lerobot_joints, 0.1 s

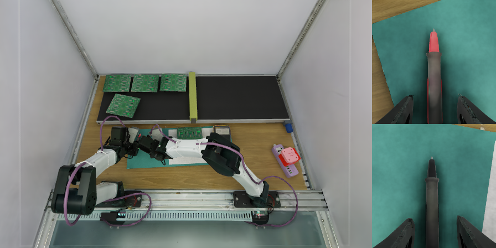R joints 69 130 93 -31 27 48, 251 141 25, 55 15 -82, 27 -96 0, 37. L joints -3 70 20 -7 7 11, 262 267 20, 53 -16 -83, -28 -96 0, 37. Camera -164 7 950, 51 0 -86, 0 -100 0
{"right_j1.pos": 69.2, "right_j2.pos": 129.7, "right_j3.pos": 93.4, "right_j4.pos": -31.4, "right_j5.pos": 27.3, "right_j6.pos": 47.9, "right_grip.pos": 41, "left_j1.pos": -3.3, "left_j2.pos": 69.8, "left_j3.pos": 19.8, "left_j4.pos": -7.2, "left_j5.pos": 6.8, "left_j6.pos": 10.6, "left_grip.pos": 42}

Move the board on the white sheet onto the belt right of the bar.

{"right_j1.pos": 70.0, "right_j2.pos": 128.6, "right_j3.pos": 94.5, "right_j4.pos": -37.2, "right_j5.pos": 30.3, "right_j6.pos": 45.1, "right_grip.pos": 43, "left_j1.pos": -3.7, "left_j2.pos": 66.9, "left_j3.pos": 21.7, "left_j4.pos": -13.2, "left_j5.pos": 4.8, "left_j6.pos": 13.8, "left_grip.pos": 43}
